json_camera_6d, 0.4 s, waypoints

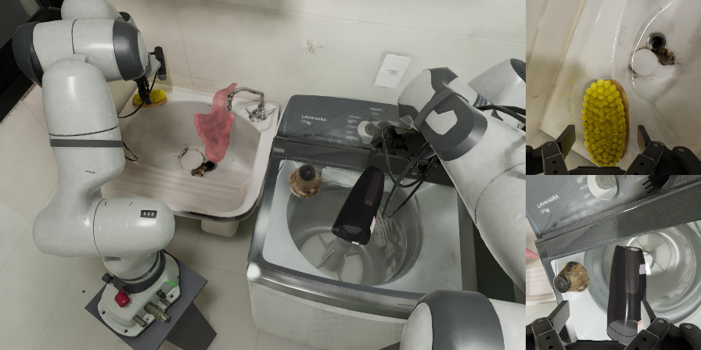R 297 -26 828, -29 37 88, 85 51 7, 88. L -429 -301 1283, -5 41 91, 22 89 -39, 78. Camera 1282, 0 -54 -84
{"right": {"position": [0.297, -0.026, 0.828], "rotation": [0.429, -0.776, 0.462, 0.855, 0.515, 0.069], "gripper": 0.088}, "left": {"position": [-0.429, -0.301, 1.283], "rotation": [0.973, -0.186, 0.134, 0.224, 0.892, -0.393], "gripper": 0.078}}

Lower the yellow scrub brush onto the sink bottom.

{"right": {"position": [0.297, -0.026, 0.828], "rotation": [0.430, -0.776, 0.462, 0.854, 0.515, 0.070], "gripper": 0.088}, "left": {"position": [-0.431, -0.290, 1.311], "rotation": [0.972, -0.196, 0.132, 0.232, 0.893, -0.386], "gripper": 0.074}}
